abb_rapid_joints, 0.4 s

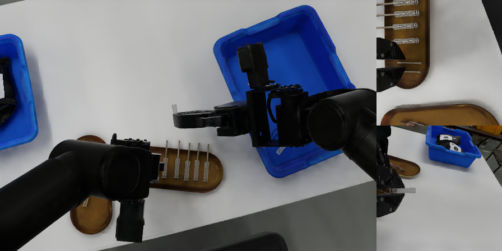R joints -25 -27 42 -69 -76 40 8, 441 -38 111, 30 70 -64, 15 -70 -70, 8. L joints -60 14 -109 -61 -65 -29 -37, 387 53 32, 16 -6 -99, 35 94 0, 12. Camera 255 -4 1021, 18 -5 -98, -25 -97 0
T_ROB_R: MoveAbsJ [-24.7,-27.2,41.7,-69.3,-75.8,40.2,8.0], vmax, fine, tool0;
T_ROB_R: g_MoveTo 7.8;
T_ROB_L: MoveAbsJ [-60.2,14.5,-108.5,-61.4,-65.3,-29.2,-36.7], vmax, fine, tool0;
T_ROB_L: g_MoveTo 11.6;

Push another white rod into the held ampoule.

T_ROB_R: g_MoveTo 0.0;
T_ROB_L: MoveAbsJ [-59.0,12.4,-109.2,-57.3,-66.2,-29.0,-34.4], vmax, fine, tool0;
T_ROB_L: g_MoveTo 11.0;
